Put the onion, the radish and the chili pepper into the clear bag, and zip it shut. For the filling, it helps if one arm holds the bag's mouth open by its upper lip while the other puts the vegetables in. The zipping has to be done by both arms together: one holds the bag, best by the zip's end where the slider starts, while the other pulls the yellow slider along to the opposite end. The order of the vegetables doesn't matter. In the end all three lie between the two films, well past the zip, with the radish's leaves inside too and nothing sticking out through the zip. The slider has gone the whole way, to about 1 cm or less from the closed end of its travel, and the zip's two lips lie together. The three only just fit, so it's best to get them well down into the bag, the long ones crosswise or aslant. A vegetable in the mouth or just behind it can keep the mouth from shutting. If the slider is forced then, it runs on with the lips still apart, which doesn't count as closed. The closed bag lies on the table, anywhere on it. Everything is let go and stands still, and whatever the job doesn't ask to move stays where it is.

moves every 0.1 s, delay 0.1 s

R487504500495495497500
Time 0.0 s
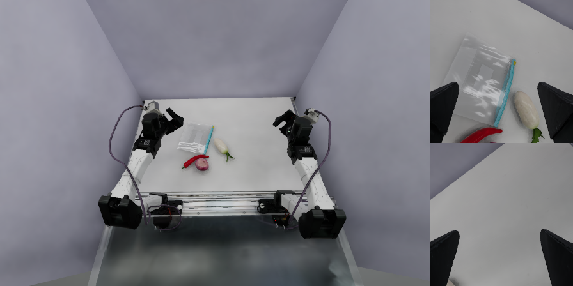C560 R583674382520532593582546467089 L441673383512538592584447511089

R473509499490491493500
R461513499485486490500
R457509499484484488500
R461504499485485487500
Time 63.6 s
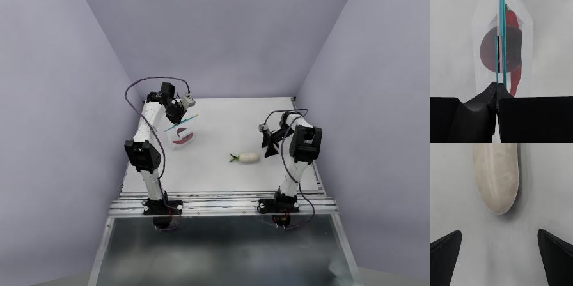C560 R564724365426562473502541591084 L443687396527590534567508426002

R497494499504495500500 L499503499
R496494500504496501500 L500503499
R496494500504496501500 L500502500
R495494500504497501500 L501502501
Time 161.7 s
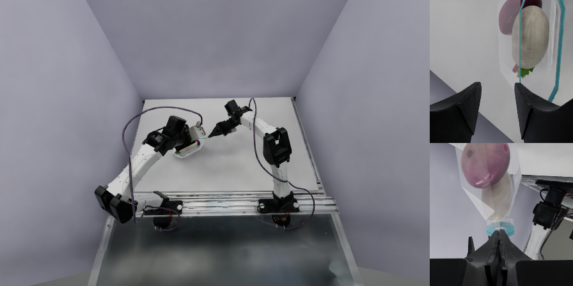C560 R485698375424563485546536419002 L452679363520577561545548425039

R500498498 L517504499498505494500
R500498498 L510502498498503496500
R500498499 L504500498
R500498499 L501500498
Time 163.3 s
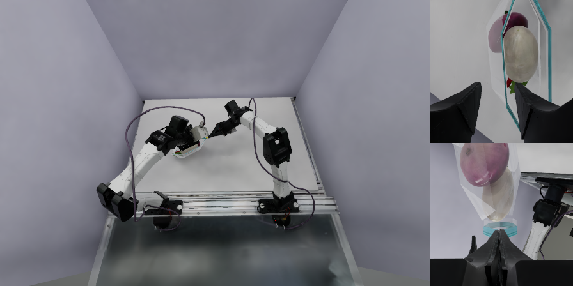C560 R485698375424563484546535419002 L457680363528577558543543421039

L501501500496495503495
L502505500491490506495
L502511500490490507493
L498516499490491506500
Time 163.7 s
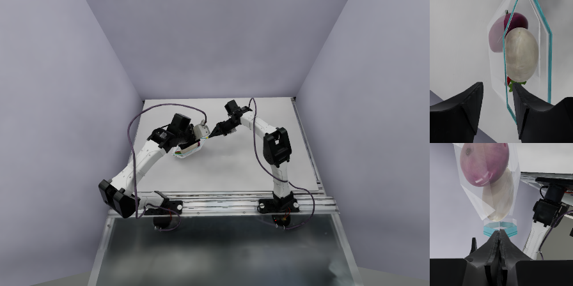C560 R485698375424563484546535419002 L459680364524579556545542421034

L493515496493493505500
L493510497496495503495
L494508500499497502495
L495509501
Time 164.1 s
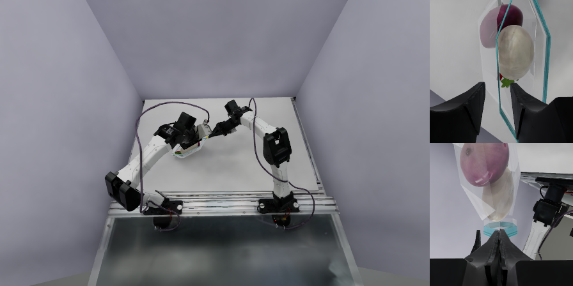C560 R485698375424563484546535419002 L459684364517584551548538421028

L495511501
L496511501
L497509501
L498506502500499500487
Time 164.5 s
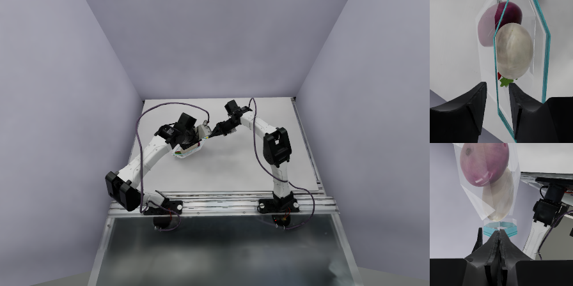C560 R485698375424563484546535419002 L458685364516585551548538421026

L498506502500499500487
L498506502500499500491
L498506502
L498504501
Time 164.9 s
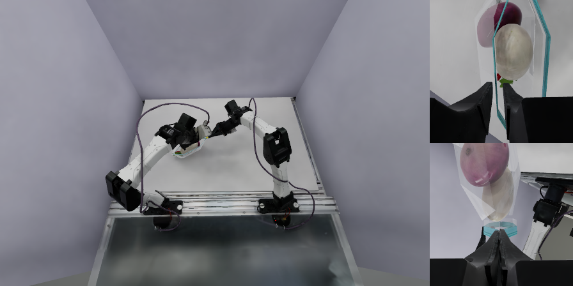C560 R485698375424563484546535419002 L458686364516585551548538421013

L498501502
L499500501501500500487
L499499501501500500487
L499499500500500500493
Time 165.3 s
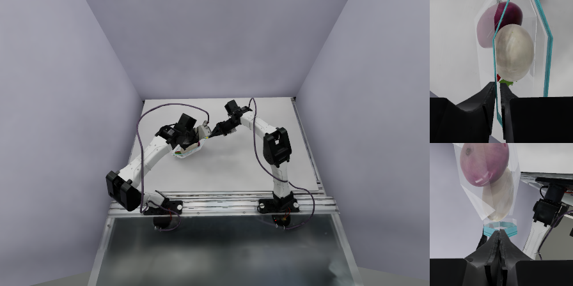C560 R485698375424563484546535419002 L458687364516585551549538421004

hold
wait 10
R500499500500500500529
R500500500500500500529
R500500500500500500524
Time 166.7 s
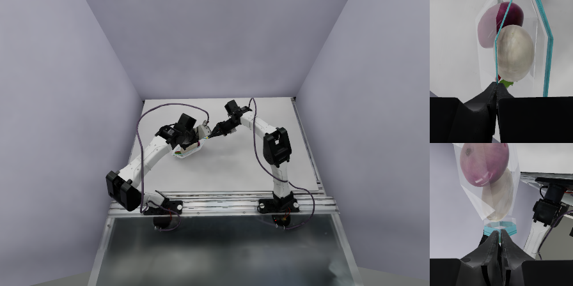C560 R485698375424563484546535419016 L458687364516585551549538422002

hold
hold
hold
hold
R513497507
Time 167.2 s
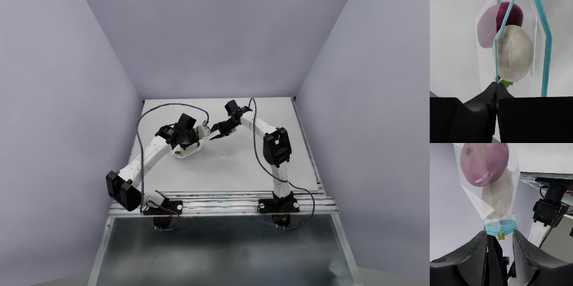C560 R485698375424563484546535419029 L458687364516585551549538422002

R527495513
R526495512
R536498504
R539500492
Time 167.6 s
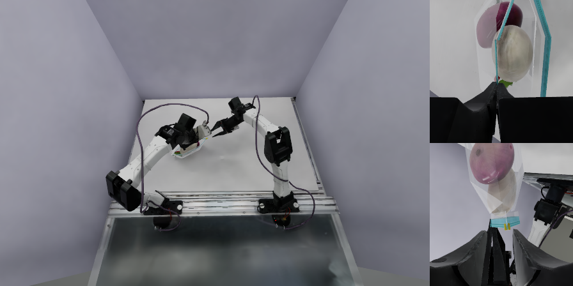C560 R490696379423562487545537419029 L457687364516585550549538421002

R540500484498498499500
R537496480503494499504
R533487479509491500500
R525480480517486500500 L499495507499500493499
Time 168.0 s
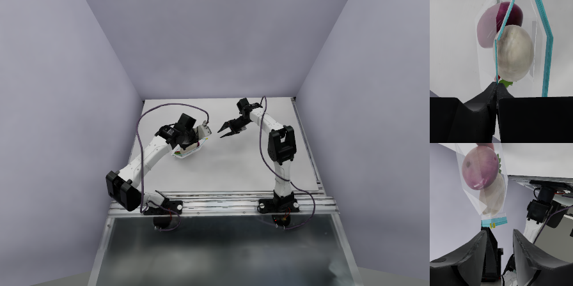C560 R501699379424564485546536419031 L457687364516585550549538421002

R521481479520484499500 L497490513498499486499
R517483479522482498500 L496489523497497484499
R516485482524482497500 L500492528496496485499
R516484484525482497500 L507498532494497488499
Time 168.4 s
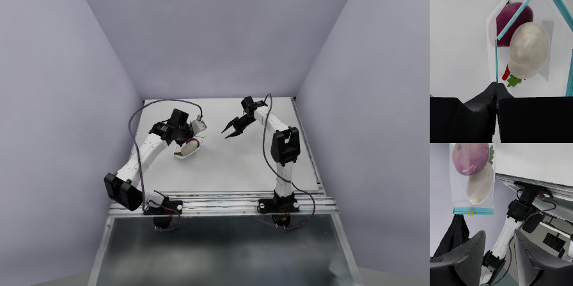C560 R506696376425564485555549433032 L453683368521583551556533424002

R516483486527482497500 L509506535492496491499
R515481487527482496500 L507509537492494492499
R515482487528482496500 L505508537492492492499
R514483488527481496500 L504506536492491492499
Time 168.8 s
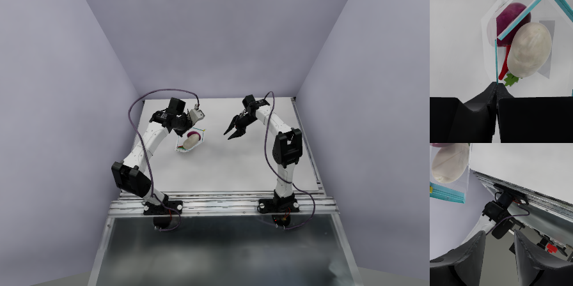C560 R509694373428568487565560454032 L453682380524584549562525426002

R513485487527481495500 L504506536492490492499
R511486487526481495500 L504508534492490492499
R510486486526480495500 L504510532491490492499
R509486486527480495500 L507514520491491492499
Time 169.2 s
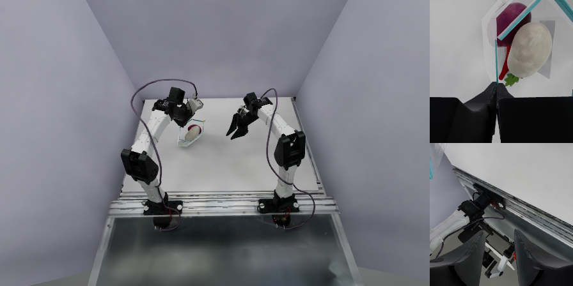C560 R512692371431571490571567479032 L453682392524585548569519431002

R509486488527480495500 L511516508492492492499
R509486489527480495500 L515520494492494493499
R509488489527480495500 L519520488493494493499
R509490490526480495500 L524521483493496493499
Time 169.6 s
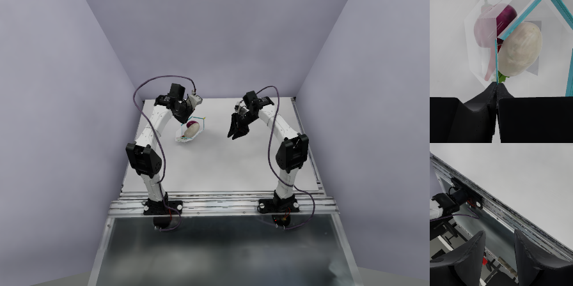C560 R514689369433574494574567507032 L453684396524586545575513435002

R509491490526480494500 L530517479494497493499
R508493490526481494500 L533509476496498492499
R507495491526481494500 L534506476496498492499
R507497491525481494505 L532505477497498492499
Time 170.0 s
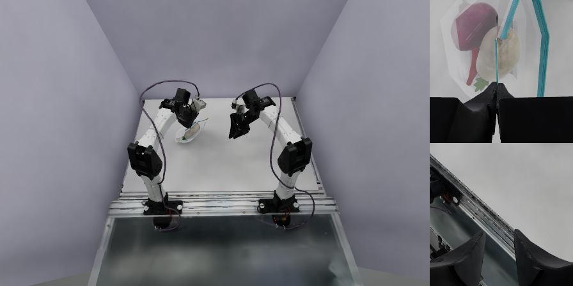C560 R515687368435576498572561534032 L459689391526588540576507436002

R506497494526480494505 L532504478497498492499
R505498496526480493500 L531504478497498492499
R505499496526480493500 L531504478497498492499
R504499497526481493500 L531504478497498491499
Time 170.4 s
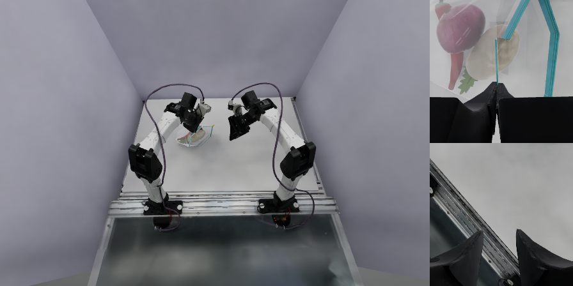C560 R516686366438578502565550558037 L467691384529588537577502436002

R504499497526481494500 L531504478497498491499
R504498499527481494500 L524502484498498492499
R503498500527481493500 L518500491499498493499
R502499501527481493500 L512499496499498494499
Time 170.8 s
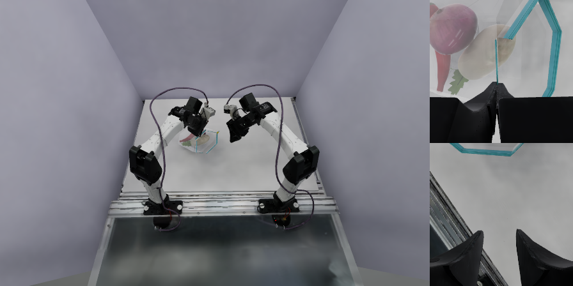C560 R516686365440580507554534577037 L473693379531588535577498436002

R501499501527481493500 L509500497500499495499
R500500502527482493500 L509500497500499495499
R500499503527482493500 L509500497500500495499
R499499504527482493500 L508499497500500496499
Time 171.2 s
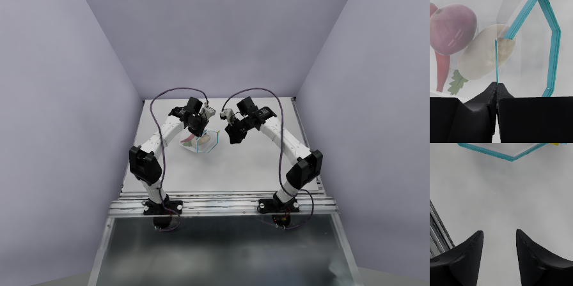C560 R515687364442580512539514591037 L473693379532588535578496437002

R499499505527482493500 L506498498
R498499505527482493500 L505499498
R497499505527483492500 L502500499
R496499506528483492500
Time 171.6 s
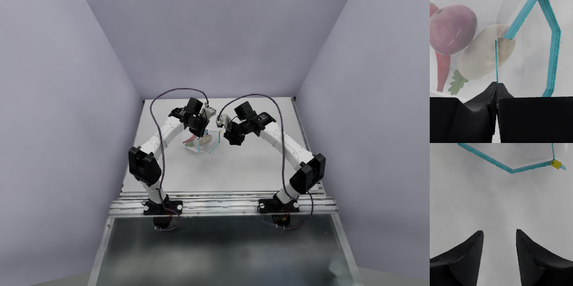C560 R514688364443580517521494598037 L475692378535587536578494437002

R496499507528483492500
R495499508528483492500
R495499508528483493500
R493499509528483493500
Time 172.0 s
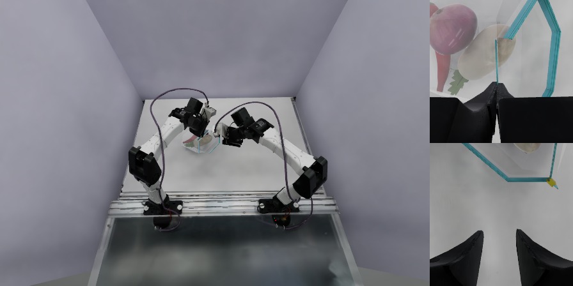C560 R511689364445580523502473596037 L475692378536586536578494437002

R493499508528483493500
R492497509528484493500
R491498510528485492500
R490498510528485492500
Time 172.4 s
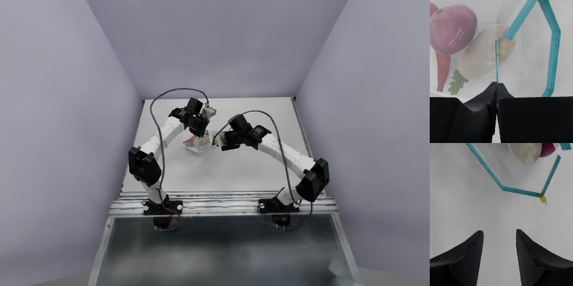C560 R508691365445578529482455587037 L475692378536586536578494437002

R489498510528485491500
R490498510527486492500
R492496510525488493500
R494495509523490495500
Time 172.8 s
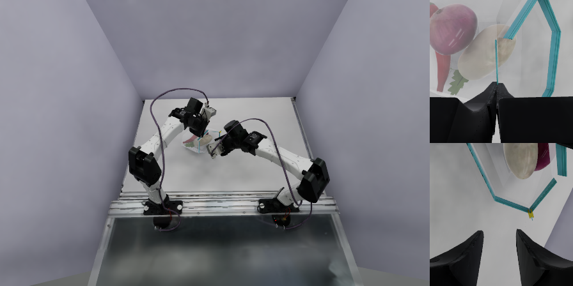C560 R504693366446577535464441572037 L475692378536586536578494437002

R495494509521491496500
R494493507521492496500
R494493507520492496500
R495493505517494497500
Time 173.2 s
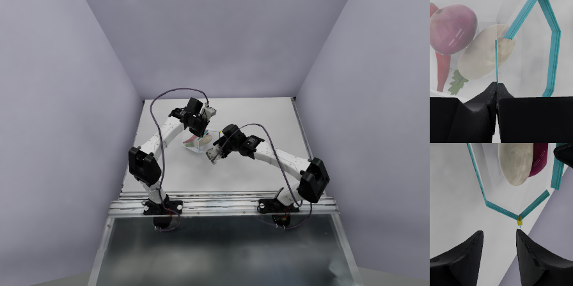C560 R502695367446574540453434558037 L475692378536586536578494437002

R499492505513497498500
R501492504510499500500
R502493503508501500500
R503494502506501501500
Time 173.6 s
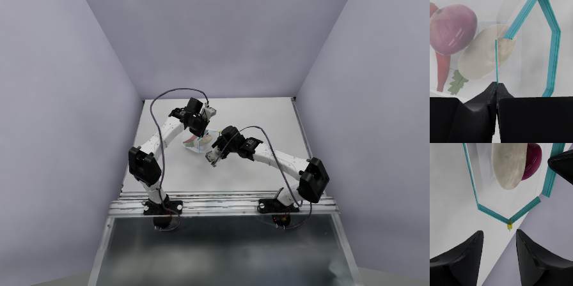C560 R500694368445572542448431550037 L475692378536586536578494437002

R504495501505501501500
R503495501504501501500
R502495501503501501500
R500496501
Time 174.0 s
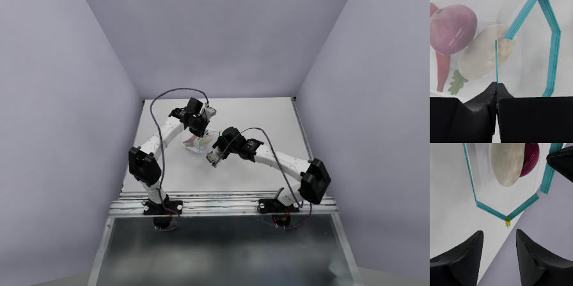C560 R501693368445570545449429548037 L475692378536586536578494437002

hold
R500502499
R501502499
R501502499
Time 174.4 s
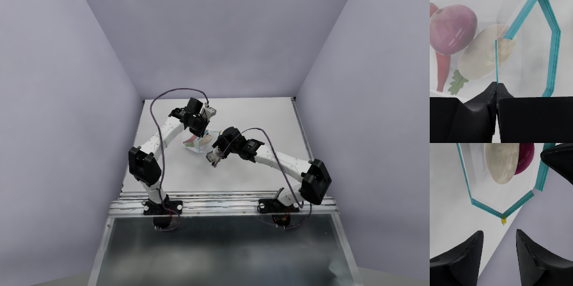C560 R500692369445569547449427547037 L475692378536586536578494437002

hold
hold
hold
hold
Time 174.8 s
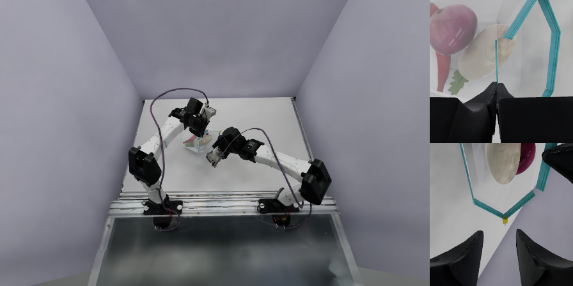C560 R501692369445569547449428547037 L475692378535586536578494437002

hold
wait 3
R491507505500502497510 L500500500496500497499
R482514510499503495510 L500500500493500494499
R475520514499504494512 L501500500490501491499
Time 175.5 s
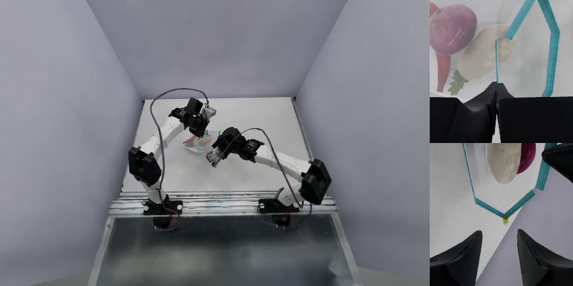C560 R500693369445569547449428547043 L475692378536587535578493437002

R471522519499504495506 L502500501488501488499
R476517520500504498506 L503501500490501490499
R478510521501504501500 L505501497493502493499
R479506520502503503500 L506500496496502495499
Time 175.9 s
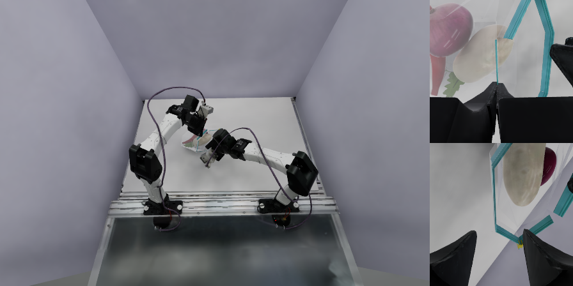C560 R494702372452575545443434549052 L474693379541587529578483439002

R480504518502503503500 L506499497497502496499
R482504517502502503500 L506499498498502497499
R486501514502502503500 L505499499498501497499
R486500513502502503500 L504500500
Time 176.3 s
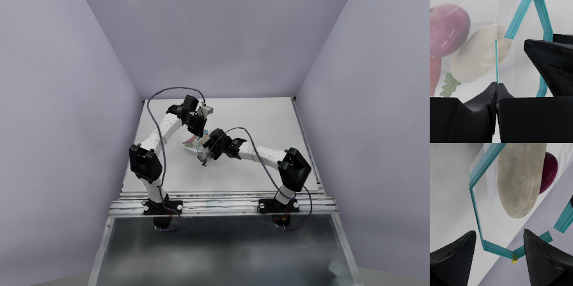C560 R491706375453575546443434550053 L474693378543586526577480439002

R487499513502502503500 L503500500
R486501513502502503500 L502500501
R486502513502502503500
R487502513501502503500
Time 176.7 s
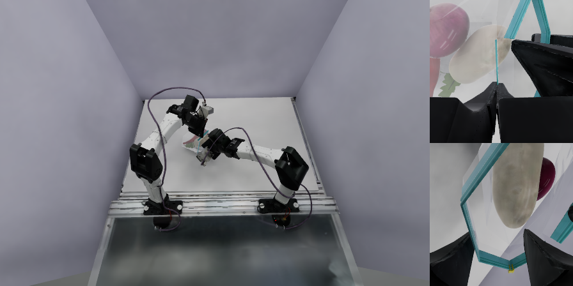C560 R490707376453575546444434549053 L475693378545586525576478439002

R488500513501502503500
R489498512501502503500
R490497510501501503500
R491496509501501503500
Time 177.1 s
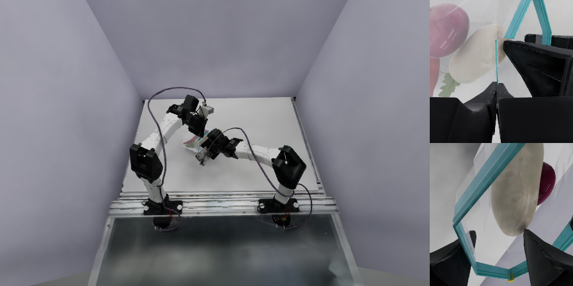C560 R489708377453575547444434549053 L476693378545586525576478439002

R492497509501502503500
R492497509501502503500
R492497509501502503500
R494497508
R496498505
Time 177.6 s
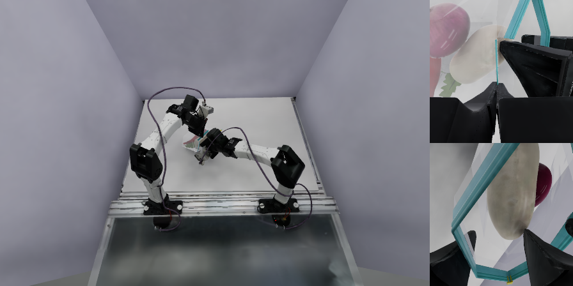C560 R487708378452574547445432549053 L475693378545586525576478439002

R499498503
R500499502
hold
hold
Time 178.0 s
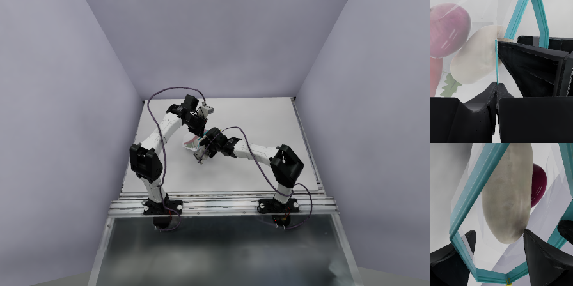C560 R486707379451573548447431549053 L475693378545586525576478439002

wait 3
R506494495
R510487491
R515481486 L500500500503500504499
R520475482 L500500500506500509499
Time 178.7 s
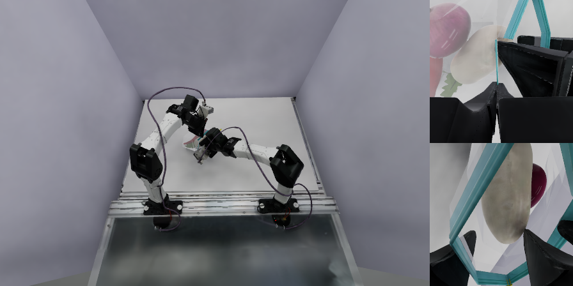C560 R486707379451573548447431550053 L475693378545586525576478439002

R518476483500500499493 L500500500509500512499
R515484485499500499493 L500499499510501515499
R512497487498499497485 L499498499508501511499
R509502489497499496490 L497497499506500507499
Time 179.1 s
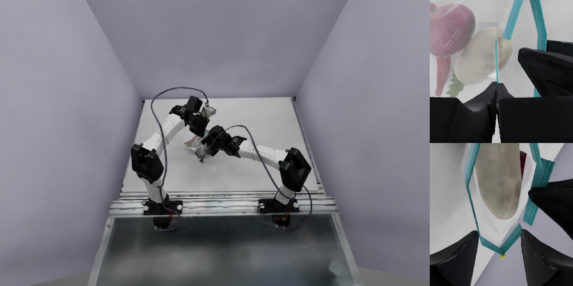C560 R489699377450571550449429548046 L476693379537588530577489437002

R508499490498499497483 L496496500504499504499
R506496491499499498490 L496495499503499503499
R505495492499499499493 L497496498503500502499
R505494492 L498495497
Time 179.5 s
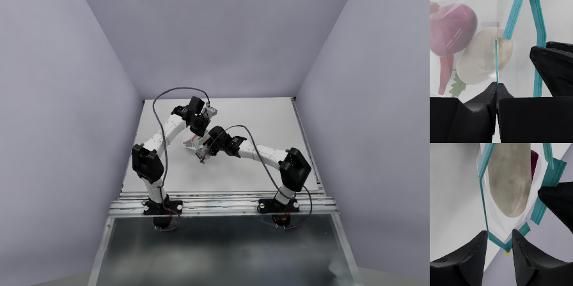C560 R490700376451572549447431550028 L476694379533589532578494438002

R500499496 L499495496
R497503500 L499495496
R496504501 L499496496
R494507503 L500499497
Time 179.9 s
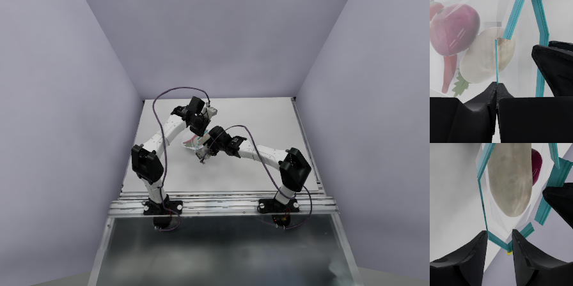C560 R490701376451573549447431550028 L475692379532588534578496438002

R493509504 L501501497
R492507505 L501502498
R493506505 L501502498
R494503504 L501501498
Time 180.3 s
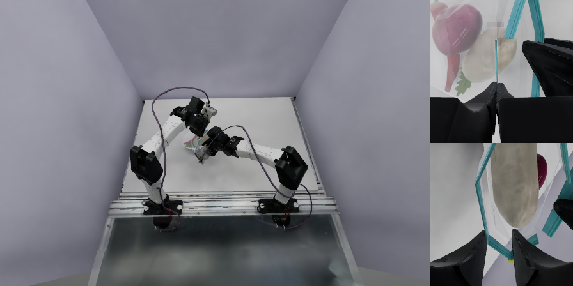C560 R488704377452574548446432550028 L475692379532588535578497438002

R494502503501499501515 L501501498
R494502503501499501515
R495503503501499501526
R496504503501499500516
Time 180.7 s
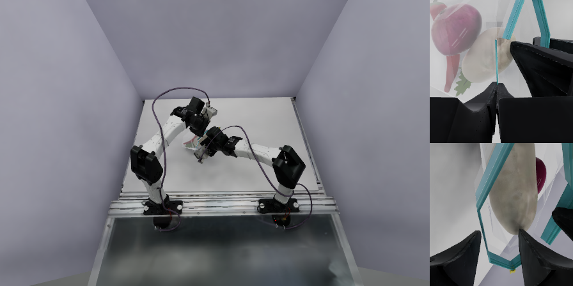C560 R487705379452573548447432550044 L475692379532588535578496438002

R497502502500499500511
R498501500
hold
hold
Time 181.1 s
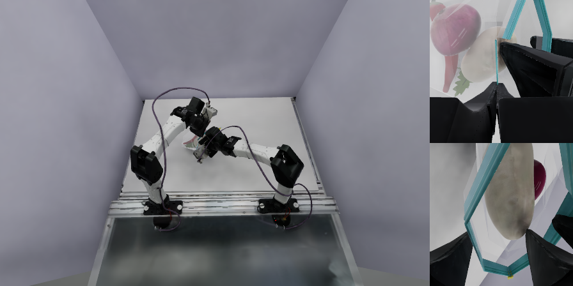C560 R486706379452573548447432550057 L475692378532588535578496437002

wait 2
R505493494
R510485489
R516479484
R521473479
R524471476
R526478473
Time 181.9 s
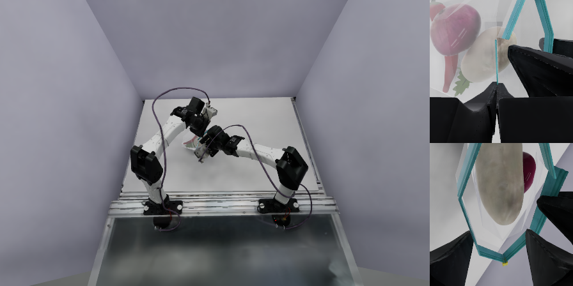C560 R488699378450571550448430549057 L476692378532588534578496437002

R521493477498499496500
R516504481497499495500
R509511487496499495487
R504512491496499495487
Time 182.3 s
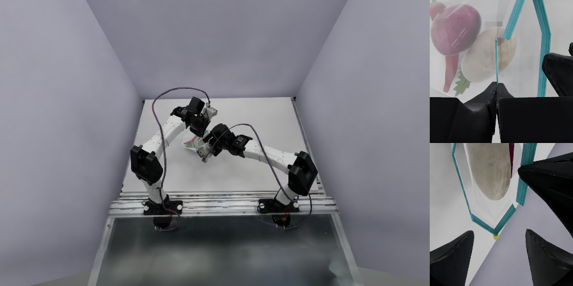C560 R492692375449569551450428548056 L475692378532588534578496437002

R501509494497499496478
R498507496497499496487
R495505499498499497478
R494503501498499497486
